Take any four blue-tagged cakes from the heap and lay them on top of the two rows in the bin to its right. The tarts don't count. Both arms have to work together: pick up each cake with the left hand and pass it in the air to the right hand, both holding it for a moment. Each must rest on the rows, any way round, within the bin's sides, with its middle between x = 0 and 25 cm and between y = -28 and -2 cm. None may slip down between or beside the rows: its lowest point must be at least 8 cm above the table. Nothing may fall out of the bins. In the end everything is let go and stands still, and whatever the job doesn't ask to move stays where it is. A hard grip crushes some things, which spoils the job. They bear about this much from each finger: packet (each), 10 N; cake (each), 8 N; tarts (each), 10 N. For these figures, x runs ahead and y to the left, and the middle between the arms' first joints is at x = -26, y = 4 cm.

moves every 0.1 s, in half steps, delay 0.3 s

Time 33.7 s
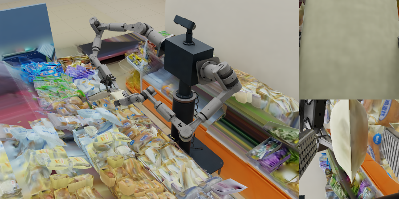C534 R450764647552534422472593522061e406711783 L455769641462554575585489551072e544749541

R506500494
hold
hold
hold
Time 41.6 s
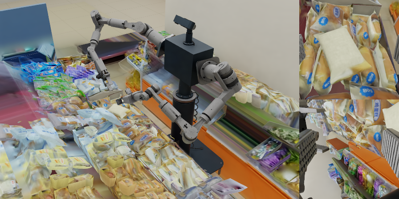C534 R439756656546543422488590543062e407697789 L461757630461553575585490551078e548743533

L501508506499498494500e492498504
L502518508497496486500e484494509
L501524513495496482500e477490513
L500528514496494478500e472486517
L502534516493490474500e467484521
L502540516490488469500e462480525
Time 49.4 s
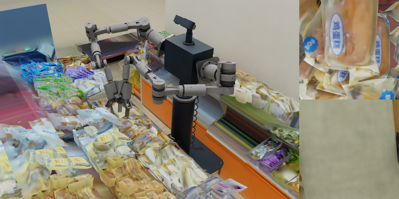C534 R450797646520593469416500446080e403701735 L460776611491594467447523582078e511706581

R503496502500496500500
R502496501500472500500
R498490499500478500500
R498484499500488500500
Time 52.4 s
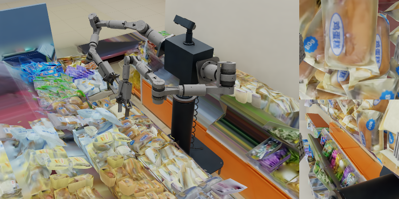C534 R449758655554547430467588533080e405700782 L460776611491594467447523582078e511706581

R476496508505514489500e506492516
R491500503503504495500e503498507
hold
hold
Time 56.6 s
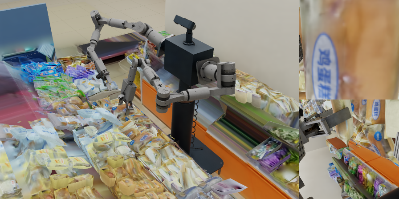C534 R439756656547543423489590543080e407698789 L459773617475597495451491586081e516706561

hold
L499500502500502500500e501502498
L498500503502508501500e502504497
L497504508502514501500e503508492
L498506513501522503500e504514493
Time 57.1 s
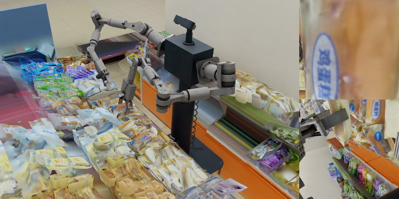C534 R439756656547543423489590543080e407698789 L459773617475597495451491587081e516706560

L496506517502528504500e507518490
L494506520505532503500e509522487
L493506522504536505500e510524485
L492506523504540508500e511526483
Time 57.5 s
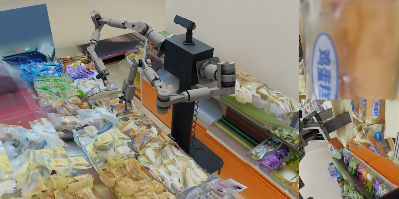C534 R439756656547543423489590543080e407698789 L458774620473596500466490594081e517708559

L491504525505544511500e512528482
L492504523503546514500e514530483
L492502523502546516500e514532483
L492500523502546516500e514532486
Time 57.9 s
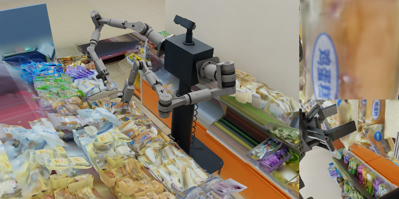C534 R439756656547543423489590543080e407698789 L456775625470595512497486599081e519713556

L491496525501546517500e516532484
L490494522501544520500e517532485
L489492519500542522500e518532483
L492492516499540523500e518530483
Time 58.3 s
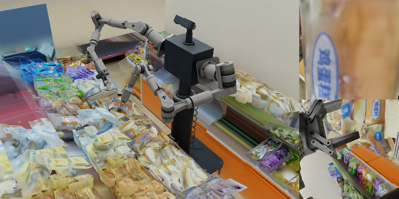C534 R439756656547543423489590543080e407698789 L454775631465590525533487593081e522720552

L493490514499538523500e517528485
L492490512497534522500e518526488
L492488509497530519500e514522490
L494488508497526519500e514520490
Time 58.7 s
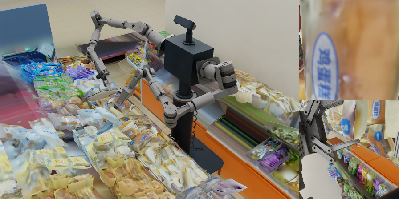C534 R439756656547543423489590543080e407698789 L452773635460584537563496578081e525726549

L494488506498522518500e514518490
L495492504498518513500e512516493
L496494502498512511500e509512494
L499496502498506506500e505506496
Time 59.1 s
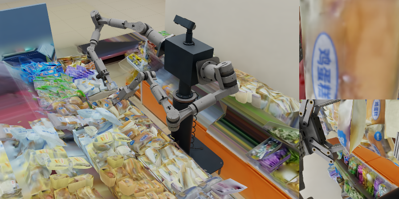C534 R439756656547543423489590543080e407698789 L451770637456579543577508563081e528730547

Le504502498
hold
hold
hold
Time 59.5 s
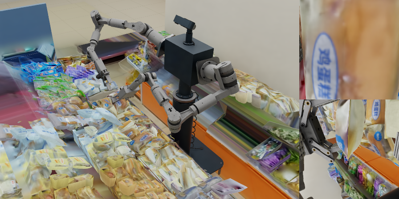C534 R439756656547543423489590543080e406699787 L450769637455577545580512559081e529731546

hold
R511516473501502498500e493520481
R540550416502506494500e477558427
R578566372500504493500e471578377
R584548393e480560386
R548516450e493524445
R512502489
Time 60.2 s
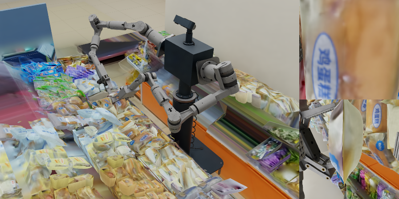C534 R446765641545543421493589545080e404705779 L450769637455577545580512559081e529731546

hold
hold
hold
R500500500501500498461
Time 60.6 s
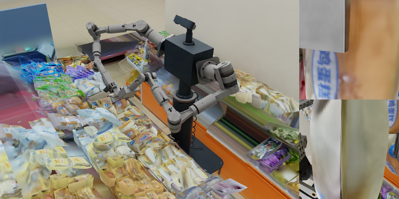C534 R453767635547542422493590544080e402711768 L450769637455577545580512559081e529731546

R500500500501500498461
R500500500500500500470
R500500500500500500490
hold
hold
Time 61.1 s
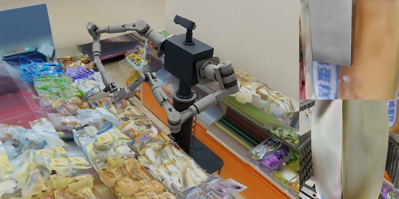C534 R452767635546542422494589544040e402711768 L450769637455577545580513558081e529731546

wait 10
L502492497
L506484494
L506482494
L506482494
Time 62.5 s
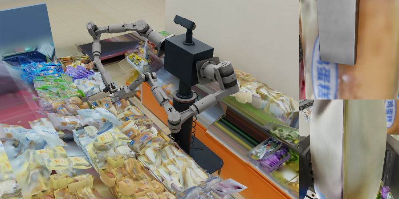C534 R452767635546542422494589544041e402711768 L450769637455577545580513559081e529731546

L506482494
L506482494
L506480494
L506478494
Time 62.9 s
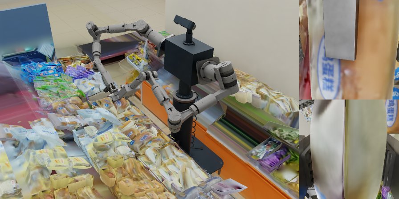C534 R453767635547542422494589544041e402711768 L452765636455577545580512559081e529729545

L519462479
L532444463
L518460473
L504488491
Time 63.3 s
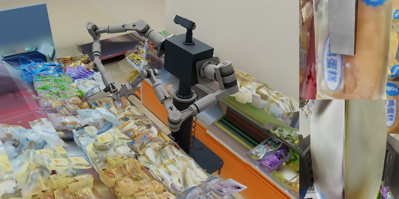C534 R453767635547542422494589544041e402711768 L455760634455577546580512559081e530727543

hold
hold
R489504502499500504500
R477510502500498507500
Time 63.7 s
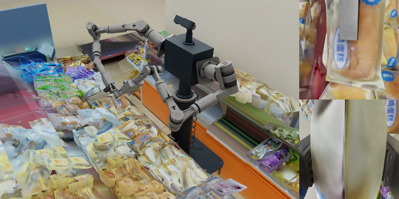C534 R453767635547542422494589544041e402710768 L456754630454576545580513559081e531724539

R473512501502496508500
R474512502502496508500
R476510503500498507500e501510506
R477514502500498507500e502516504
R477518499500498507500
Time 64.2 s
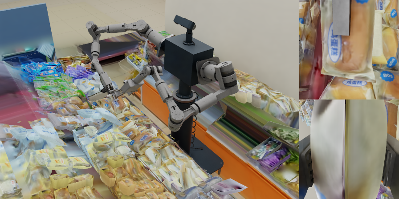C534 R447770635546545423488589545041e402710768 L456754630454576545580513559081e531724539

R478518497500498507500
R479518498500498507500
R479518498500498507500
R487514498
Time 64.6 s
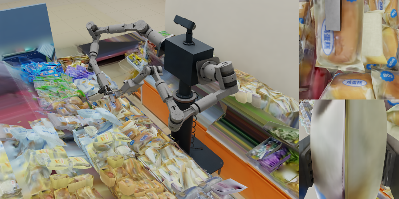C534 R442773636544548424482588544041e402712768 L456754630454576545580513559081e531724539

R487516498501498506500
R482520498501496510500
R482520495499496512500
R484520494501496510500
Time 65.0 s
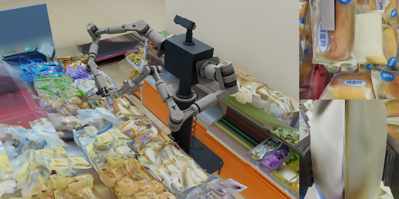C534 R439777636543550425477587544041e403713767 L456754630454576545580513559081e531724539

R492520497
R498520499
R500516500
R502512501
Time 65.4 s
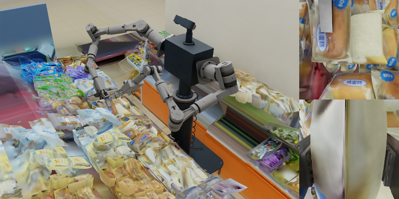C534 R435781635541553426470585544041e402714765 L456754630454576545580513559081e531724539

R500506500500500500522
R500502500500500500522
R500500500500500500517
R500500500500500500505
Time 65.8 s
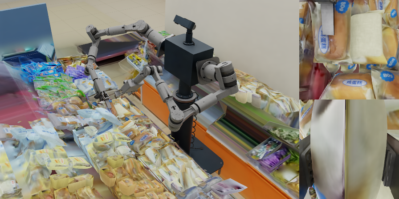C534 R436783635542553426470585544046e403716765 L456754630454576545580513559081e531724539

hold
hold
hold
R493500510
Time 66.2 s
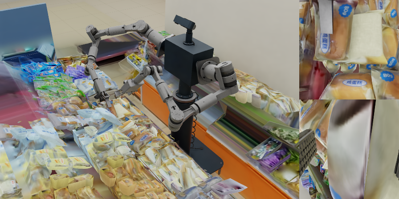C534 R436783635542553426470585544062e403716765 L456754630454576545580513559081e531724539

R488498521
R488498518
R485500519
R486498522
R487500520
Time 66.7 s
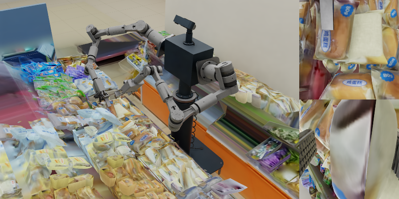C534 R434783637542553426470585544062e403715767 L456754630454576545580513559081e531724539

R487498520
R487498523
R487498520
R488494518
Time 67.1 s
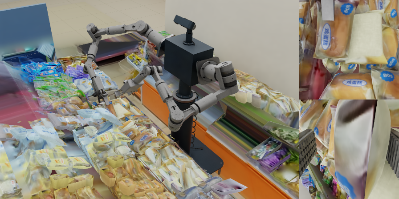C534 R431783641542553426470585543062e403715771 L456754630454576545580513559081e531724539

R486490522
R484490523
R490494515
R487486520
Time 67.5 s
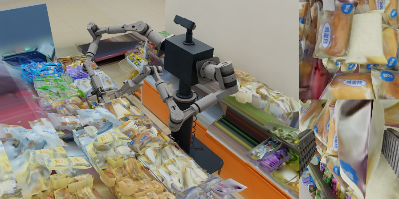C534 R429781646542553426470585543062e404713774 L456754630454576545580513559081e531724539

R482474531e506488531
R515456534499492490500e505490528
R553442533499484483500
R566436530498480482500
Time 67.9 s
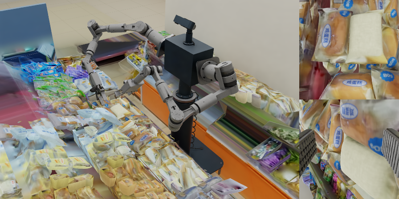C534 R426778650542552426470585543062e404710778 L456754630454576545580513559081e531724539

R566436530498480482500
R564436531499482480500
R566436530499482480500e503510507
R537464517499490490500e503516507
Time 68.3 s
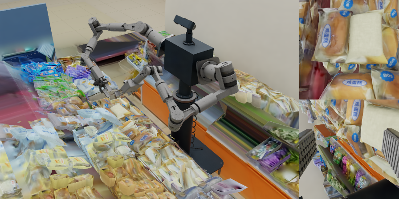C534 R439765658559545433476589539062e405708782 L456754630454576545580513559081e531724539

R507492504
hold
hold
hold
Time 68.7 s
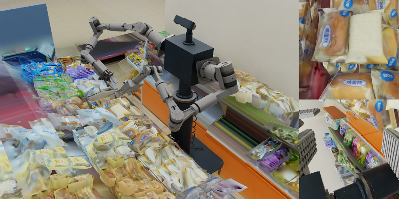C534 R447756662567539437481591537062e405708783 L456754630454576545580513559081e531724539

hold
L502502504499504502500e499500502
L509510511492510502500e493496507
L518522519483520501500e483490518
L529532529476532503500e478486526
L535538533469540506500e473482533
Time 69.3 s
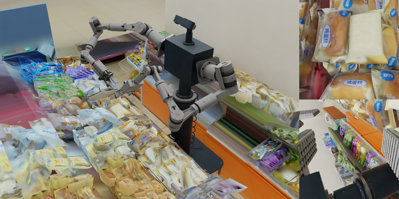C534 R447756662567539437481591537062e405708783 L457756630455577545581514557081e530723540

L543544533463546504500e469476539
L548548532459554504500e464472546
L552548527456560504500e464472550
L552548520456560504500e467470553
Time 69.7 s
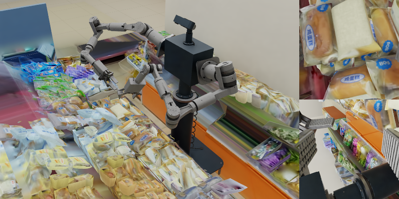C534 R447756662567539437481591537062e405708783 L465764637465585538593526526081e525720546

L552546513456562502500e468468555
L551544503454562500500e469468557
L544538496457560500500e475470555
L541534489461558498500e478472550
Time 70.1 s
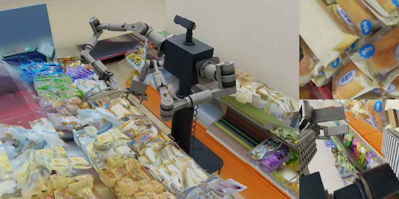C534 R447756662567539437481591537062e405708783 L476774641477595522592529472081e519714556

L534526485463552497500e482474548
L526520483466544497500e484476545
L520514485473536497500e489480538
L515510488481526497500e492486526
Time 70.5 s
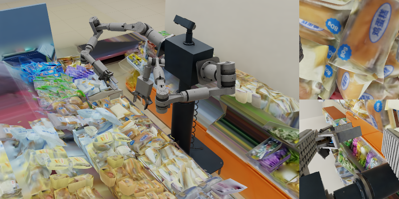C534 R447756662567539437481591537062e405708783 L485781638483599501570513430081e514708567

L507504493488516497500e496492517
L504502498496506499500e497498508
hold
hold
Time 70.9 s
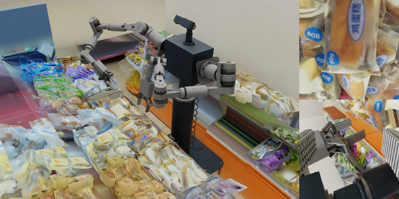C534 R447756662567539437481591537062e405708783 L488784636485598489554499416081e512705572

hold
hold
L493524500497496498500e499512512
L482568495492490494500e496532531
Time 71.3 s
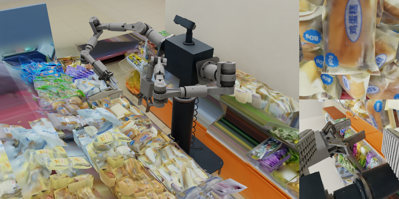C534 R447756662567539437481591537062e405708783 L489784636485598489554499416081e512706574

L483576493490488493500e498538535
L493540496493494496500e499522519
L500510500
hold
hold
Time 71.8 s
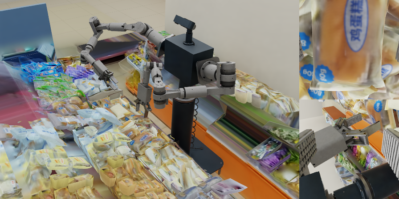C534 R447756662567539437481591537062e405708783 L486795634489598482559492420081e511710578

hold
L499512502
L497524501
L498528499
L501528498
L501518498e499494497
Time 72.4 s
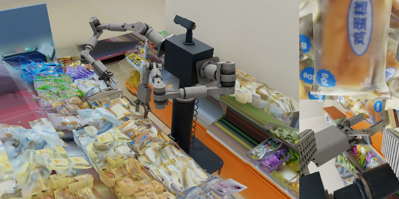C534 R447756662567539437481591537062e405708783 L485797635489598482559492420081e512712579

L499516497e499490497
L496520495
L495522497
L497520498
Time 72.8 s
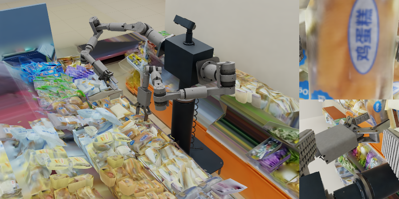C534 R447756662567539437481591537062e405708783 L486802635489598482559492419081e512714579

L499512497
L501504498e499492494
L500500500502500501494e499490497
L498500499502500501494
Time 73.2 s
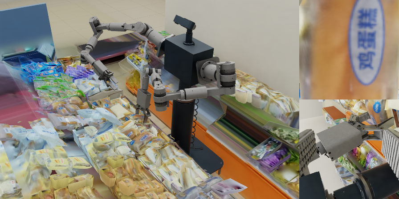C534 R447756662567539437481591537062e405708783 L485805634489598482558492419081e512714579

L500500500500500500495
hold
hold
hold
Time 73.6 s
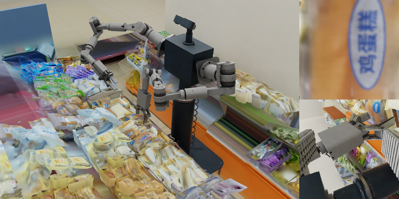C534 R447756662567539437481591537062e405708783 L485805634488598483558493419078e512713578

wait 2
L504476505
L506450509
L498420513514504507500
L492398516530506513500
L487390513533506515500
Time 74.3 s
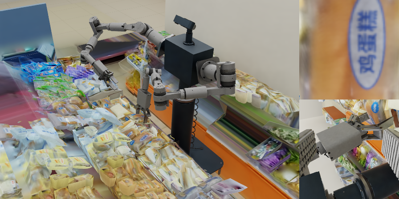C534 R447756662567539437481591537062e405708783 L486801635489598482559492419078e512711575

L487390513533506515500e523460415
L493436507519504511500
L496482499
hold
